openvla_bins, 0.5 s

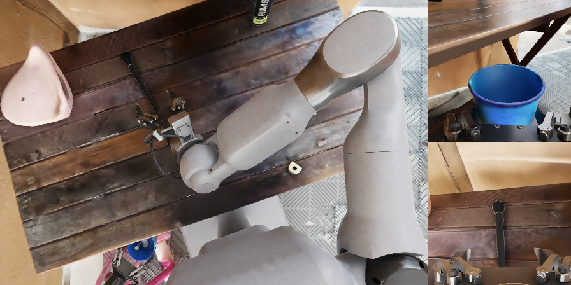R -171 -123 759, -50 -60 62, 85 -47 24, 87. L -216 313 881, 54 -72 44, 82 57 -7, 74. Camera 800, -2 -9 -100

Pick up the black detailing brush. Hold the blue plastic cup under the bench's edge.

128 128 128 128 128 128 255 136 150 112 128 128 128 94
